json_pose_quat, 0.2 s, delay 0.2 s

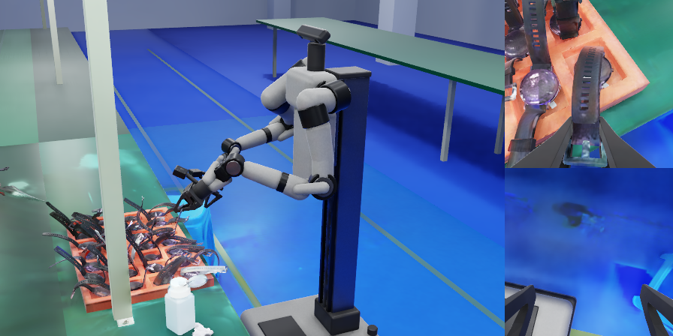R 367 -287 -85, 56 13 -82, 21 -98 -2, 89. L 538 50 54, 70 -33 -63, -44 -90 -1, 20. Base. Camera 929 1780 834, -33 -88 -34, -94 35 0
{"right": {"position": [0.367, -0.287, -0.085], "rotation": [0.039, -0.949, -0.099, -0.297], "gripper": 0.089}, "left": {"position": [0.538, 0.050, 0.054], "rotation": [0.090, 0.880, -0.206, 0.419], "gripper": 0.020}, "base": [0.000, 0.000, 0.000]}

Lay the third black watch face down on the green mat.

{"right": {"position": [0.367, -0.286, -0.085]}, "left": {"position": [0.542, 0.042, 0.088], "rotation": [0.091, 0.877, -0.202, 0.425], "gripper": 0.000}}
